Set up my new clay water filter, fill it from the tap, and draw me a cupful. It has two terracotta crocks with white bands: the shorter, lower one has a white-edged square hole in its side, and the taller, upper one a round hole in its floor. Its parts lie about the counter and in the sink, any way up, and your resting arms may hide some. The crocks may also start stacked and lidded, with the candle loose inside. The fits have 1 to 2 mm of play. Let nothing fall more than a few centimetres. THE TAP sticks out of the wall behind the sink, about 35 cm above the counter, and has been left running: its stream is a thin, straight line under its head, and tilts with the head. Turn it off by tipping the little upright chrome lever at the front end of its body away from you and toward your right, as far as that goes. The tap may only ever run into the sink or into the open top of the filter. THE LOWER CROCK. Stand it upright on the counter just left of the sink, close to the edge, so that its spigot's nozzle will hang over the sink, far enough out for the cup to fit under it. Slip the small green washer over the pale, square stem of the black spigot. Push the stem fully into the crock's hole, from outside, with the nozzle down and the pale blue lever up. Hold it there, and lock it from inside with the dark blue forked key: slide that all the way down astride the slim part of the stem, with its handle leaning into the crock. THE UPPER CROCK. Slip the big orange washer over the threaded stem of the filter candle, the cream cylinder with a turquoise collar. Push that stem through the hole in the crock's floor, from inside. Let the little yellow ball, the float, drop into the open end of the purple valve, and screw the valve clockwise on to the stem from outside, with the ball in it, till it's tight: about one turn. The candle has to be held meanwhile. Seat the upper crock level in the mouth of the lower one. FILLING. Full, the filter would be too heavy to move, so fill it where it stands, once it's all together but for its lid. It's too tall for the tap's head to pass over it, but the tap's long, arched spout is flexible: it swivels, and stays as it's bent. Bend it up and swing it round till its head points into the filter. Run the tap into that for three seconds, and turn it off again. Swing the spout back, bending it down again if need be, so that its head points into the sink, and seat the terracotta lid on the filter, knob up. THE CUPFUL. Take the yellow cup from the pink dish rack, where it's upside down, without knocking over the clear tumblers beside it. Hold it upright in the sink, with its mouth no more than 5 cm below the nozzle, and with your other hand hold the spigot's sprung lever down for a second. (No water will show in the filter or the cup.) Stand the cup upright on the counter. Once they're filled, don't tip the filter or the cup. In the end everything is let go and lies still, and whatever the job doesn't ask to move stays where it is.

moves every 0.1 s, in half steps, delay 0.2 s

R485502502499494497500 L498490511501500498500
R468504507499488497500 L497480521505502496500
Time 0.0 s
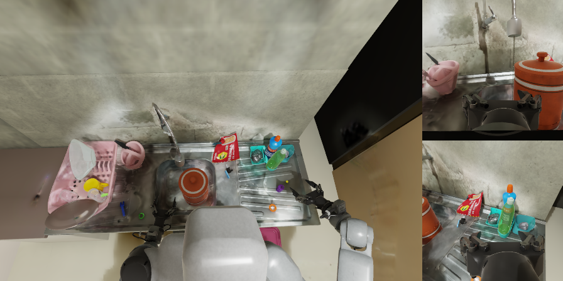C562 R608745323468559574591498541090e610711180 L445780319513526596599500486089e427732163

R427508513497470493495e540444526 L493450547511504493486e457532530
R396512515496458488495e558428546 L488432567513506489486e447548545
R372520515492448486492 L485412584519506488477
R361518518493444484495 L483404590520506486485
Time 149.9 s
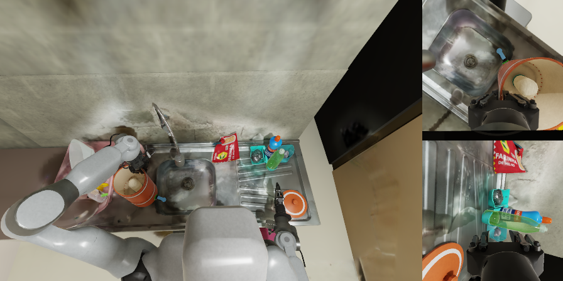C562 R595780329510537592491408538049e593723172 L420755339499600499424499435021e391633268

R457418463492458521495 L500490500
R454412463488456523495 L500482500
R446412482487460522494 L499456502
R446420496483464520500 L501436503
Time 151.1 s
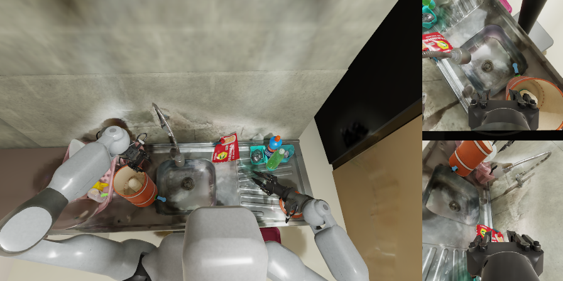C562 R552739333433544560508423564037e629690202 L429736340519598502452511413051e389631258

R371470565490482524494 L548502505499442467510
R372472563489482526494 L550502506499440467507e456542464
R373478561489484526493 L549502504497442466510e451550461
R372480563491486527500 L552502503498442464507
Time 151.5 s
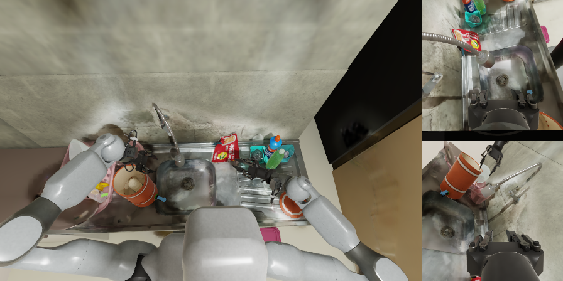C562 R528732347420536549513431571034e639694234 L439736343539591515499517401062e383636252

R369484559490486529500 L548502505499442467510
R370488558490488529500 L548502501497444466507
R368490557490488532500 L548502501497444466507
R368490554489488533500 L547502500497444466500e482530475
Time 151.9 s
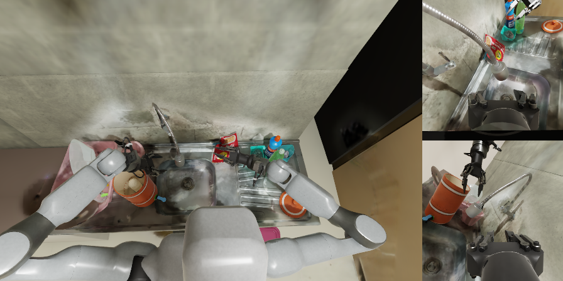C562 R504727360411521541521439577029e637699266 L449736346550579534545510411073e374647245

R369494555489490533500 L543502498495450469500e495508485
R368492554491490534500 L536502498496452472500
R374492551489492533500 L527500498498468480500
R384492547489494533500 L521500492498482487500
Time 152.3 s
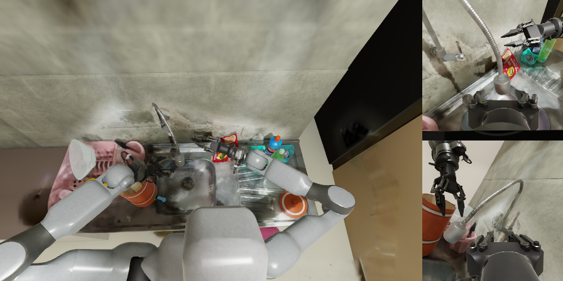C562 R480723372406501535530450581029e625706292 L457736348550568554577493437078e370653241

R413494529493494524500 L509498501500492496500e505490503
R440502518496496514500 L505502499e508484502
R472498511499498506500
R488502504
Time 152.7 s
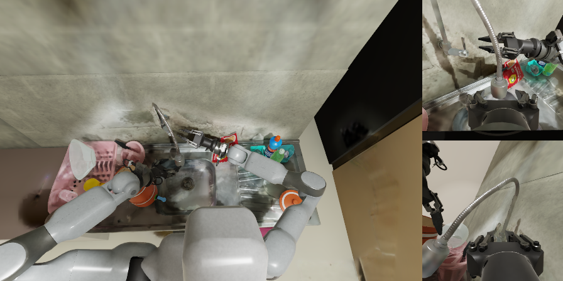C562 R461721380406484531535461585029e609715308 L460736348548565559584487447078e369655241

hold
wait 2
L502504504
L507508509
L514516520
